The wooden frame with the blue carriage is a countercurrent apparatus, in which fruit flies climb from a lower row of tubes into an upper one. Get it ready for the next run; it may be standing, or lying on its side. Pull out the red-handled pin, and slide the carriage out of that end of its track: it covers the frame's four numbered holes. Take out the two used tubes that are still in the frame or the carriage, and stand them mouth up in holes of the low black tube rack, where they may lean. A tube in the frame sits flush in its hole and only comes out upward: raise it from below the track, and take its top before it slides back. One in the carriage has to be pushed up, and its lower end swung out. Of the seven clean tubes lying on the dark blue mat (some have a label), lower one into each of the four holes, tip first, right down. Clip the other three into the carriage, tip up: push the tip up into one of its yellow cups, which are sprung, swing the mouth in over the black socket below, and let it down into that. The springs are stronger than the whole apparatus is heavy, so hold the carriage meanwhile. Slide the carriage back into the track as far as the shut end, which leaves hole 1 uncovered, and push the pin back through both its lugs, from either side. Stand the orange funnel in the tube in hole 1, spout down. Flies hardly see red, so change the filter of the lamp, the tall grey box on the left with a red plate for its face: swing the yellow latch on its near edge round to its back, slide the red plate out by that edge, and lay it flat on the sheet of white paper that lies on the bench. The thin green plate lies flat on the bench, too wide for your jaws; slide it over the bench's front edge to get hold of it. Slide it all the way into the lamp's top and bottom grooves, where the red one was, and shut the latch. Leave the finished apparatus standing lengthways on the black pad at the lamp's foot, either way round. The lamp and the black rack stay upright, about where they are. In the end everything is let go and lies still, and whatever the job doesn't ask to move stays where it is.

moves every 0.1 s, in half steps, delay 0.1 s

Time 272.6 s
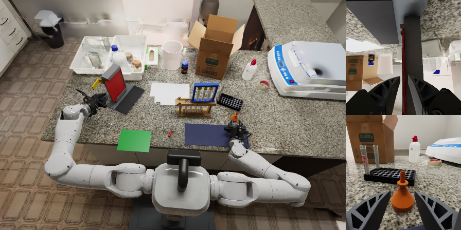C558 R609762403522513597597500477039e632710285 L400734435543534583411500546023e388696304

hold
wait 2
R505502526 L507508514
R511504550502500502500 L515516527500500498500
R513500555 L520510531
R511502550 L515502529
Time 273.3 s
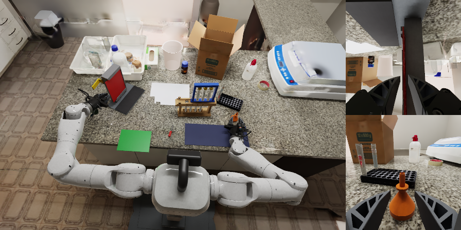C558 R611763409522513597597500478039e631714287 L402737438544535583412500547023e388700306

R505498528 L511498525
R503496510 L511498523
R500498502500500500461 L507498516
R500498502500500500461 L502494508
R500498502500500500476 L498494502
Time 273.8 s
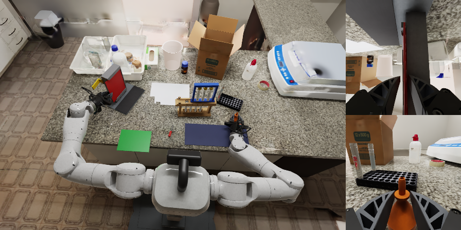C558 R612763414523513597597500477021e630717289 L404738443544535583412501547023e390707310

R500498502500500500484 L498494502
R500498502500500500484 L500496502
R500498502500500500484 L500496502
L500498500502500500477
L500498500500500500477
L500500500500500500491
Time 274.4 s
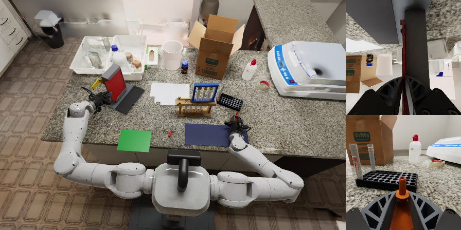C558 R612763414523513597597500477017e630717289 L404737443544534583411500546007e390707310

hold
hold
hold
R500476500
R500450500
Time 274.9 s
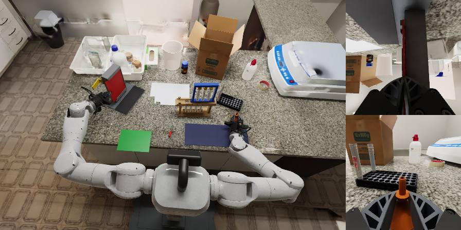C558 R612763414523513597597500477017e630716289 L404737443544534583411500546003e390706310

R500432500 L493500486
R500434500 L485500473
R500462500 L476502457
R502486498 L473504447
L469506441
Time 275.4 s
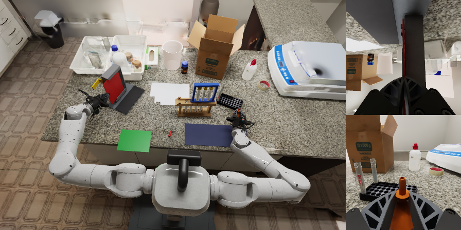C558 R611750414522512597597500477017e632711287 L402737439544532584411501546003e389702306

L469508439
L467508440
L467508440e512420491
L471508445e514432495
L476514451494500502498
